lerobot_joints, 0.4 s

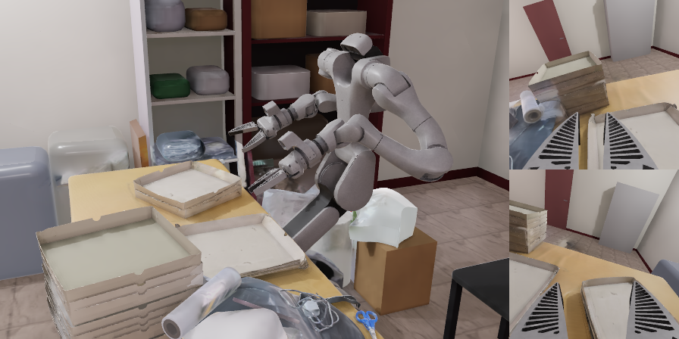R joints -154 6 5 -167 -20 -25 17, 366 -254 295, 93 1 -37, 12 -95 28, 119. L joints 113 43 -6 -160 -63 55 56, 472 244 291, 89 8 -45, -3 -97 -22, 43. Camera 1007 1685 919, -33 -88 -34, -94 35 0
{"right_j1.pos": -154.3, "right_j2.pos": 6.1, "right_j3.pos": 4.8, "right_j4.pos": -167.5, "right_j5.pos": -20.0, "right_j6.pos": -24.6, "right_j7.pos": 17.2, "right_grip.pos": 99, "left_j1.pos": 113.2, "left_j2.pos": 43.0, "left_j3.pos": -6.0, "left_j4.pos": -159.8, "left_j5.pos": -62.8, "left_j6.pos": 54.5, "left_j7.pos": 56.2, "left_grip.pos": 36}

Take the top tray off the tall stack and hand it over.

{"right_j1.pos": -154.3, "right_j2.pos": 6.1, "right_j3.pos": 4.8, "right_j4.pos": -167.5, "right_j5.pos": -20.0, "right_j6.pos": -24.6, "right_j7.pos": 17.2, "right_grip.pos": 99, "left_j1.pos": 73.8, "left_j2.pos": 12.5, "left_j3.pos": 5.9, "left_j4.pos": -135.0, "left_j5.pos": -59.7, "left_j6.pos": 79.4, "left_j7.pos": 63.5, "left_grip.pos": 37}
